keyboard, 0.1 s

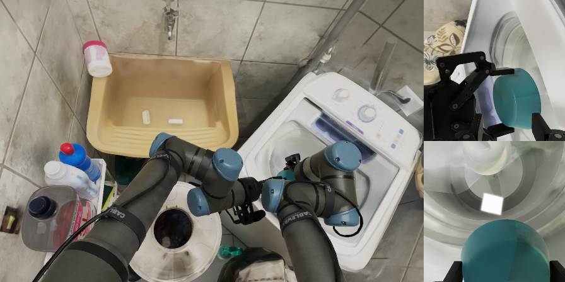R 402 793 242, 6 100 7, 27 6 -96, 87. L 337 753 220, 89 36 27, -36 93 -5, 55. Camera 1721, 14 89 43, 99 -15 0

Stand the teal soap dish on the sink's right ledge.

R> r4 s1 k1 j3 x20 L> d2 f1 x1
